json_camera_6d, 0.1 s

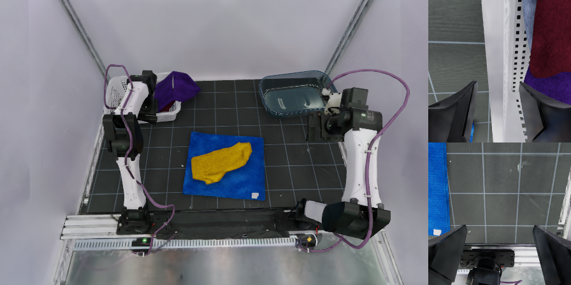R 378 -16 826, 0 0 100, 100 -3 0, 86. L -282 -118 1074, -31 39 87, -9 -92 38, 55. Camera 954, -1 -50 -87
{"right": {"position": [0.378, -0.016, 0.826], "rotation": [-0.028, -1.000, 0.004, 1.000, -0.028, -0.004], "gripper": 0.086}, "left": {"position": [-0.282, -0.118, 1.074], "rotation": [-0.947, -0.039, -0.318, -0.090, -0.920, 0.381], "gripper": 0.055}}

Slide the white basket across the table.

{"right": {"position": [0.378, -0.016, 0.826], "rotation": [-0.028, -1.000, 0.004, 1.000, -0.028, -0.004], "gripper": 0.086}, "left": {"position": [-0.281, -0.117, 1.078], "rotation": [-0.951, -0.036, -0.308, -0.084, -0.927, 0.365], "gripper": 0.015}}
